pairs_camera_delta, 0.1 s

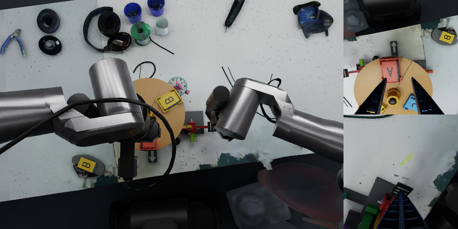R 139 37 782, -1 17 99, 53 84 -14, 0. L -91 59 651, 0 32 95, -100 -1 0, 47. Camera 859, 0 -17 -99

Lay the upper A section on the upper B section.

R: position x=+0 y=+0 z=+0 | L: position x=+4 y=-2 z=+1 rotation rx=+0.1 ry=+0.0 rz=+0.0 grip=-1
